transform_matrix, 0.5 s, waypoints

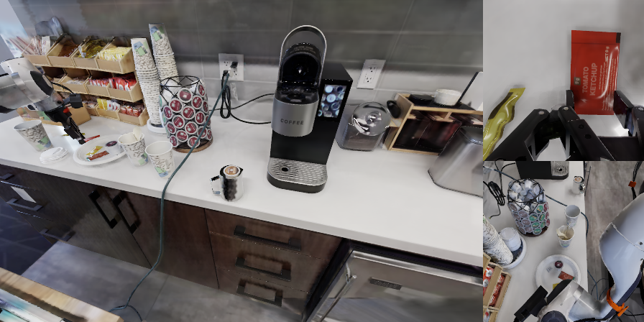R 599 355 12, 14 -10 -99, -61 -79 0, 46. Camera 68 -581 473, 76 24 -60, 29 -96 -1
matrix: 0.782 -0.607 0.137 0.599 -0.598 -0.794 -0.104 0.355 0.172 -0.001 -0.985 0.012; gripper: 0.046

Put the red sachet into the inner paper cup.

matrix: 0.607 -0.776 -0.169 0.582 -0.715 -0.627 0.309 0.388 -0.346 -0.066 -0.936 0.175; gripper: 0.035
